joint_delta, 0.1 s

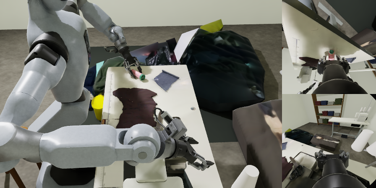R joints -108 8 76 97 72 -35 -27, 537 -457 213, 74 29 -60, 36 -93 -1, 90. L joints 150 -10 -76 -111 131 6 -28, 334 280 9, 45 -62 -64, 81 58 0, 55. Camera 305 -954 894, 3 77 -64, 100 -4 0

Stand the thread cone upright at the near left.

L502506505504499505505498
